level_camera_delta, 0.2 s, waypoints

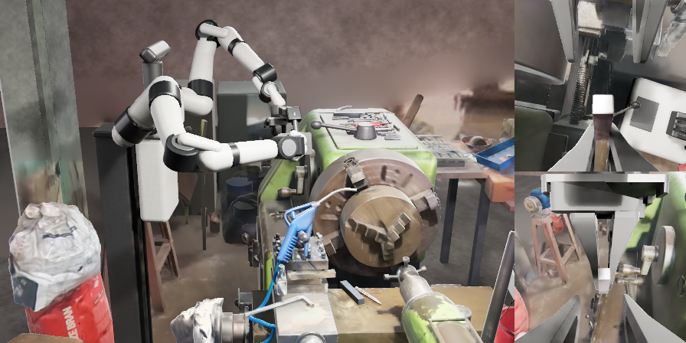R 94 548 1755, -20 27 94, 98 -1 21, 31. L 84 576 1810, 10 83 -55, -98 -2 -21, 9. Camera 610, 0 34 94, 100 0 0

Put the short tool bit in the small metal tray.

R499502509501500501501 L502498491499501498491
